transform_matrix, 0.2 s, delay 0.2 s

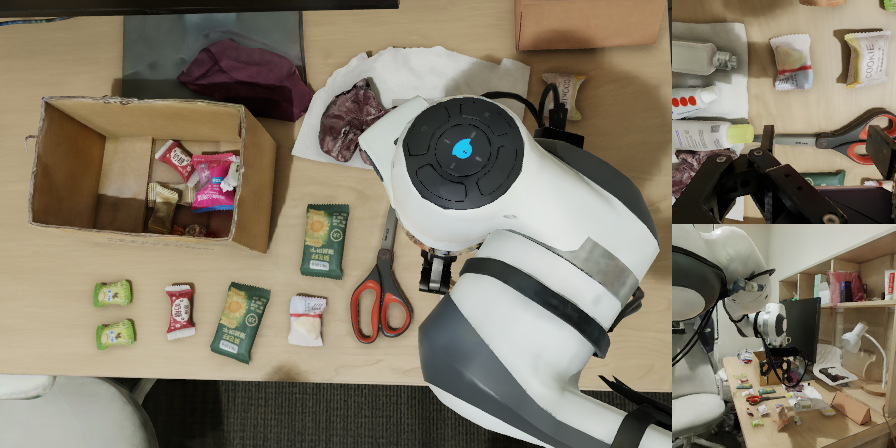R 589 114 120, 3 3 -100, -95 31 -2, 70. Camera 469 132 868, 19 12 -97, -14 -98 -15
matrix: -0.308 -0.951 0.030 0.589 -0.951 0.309 0.032 0.114 -0.040 -0.018 -0.999 0.120; gripper: 0.070

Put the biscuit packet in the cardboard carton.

matrix: -0.220 -0.975 0.013 0.568 -0.975 0.220 0.009 0.049 -0.012 -0.010 -1.000 0.104
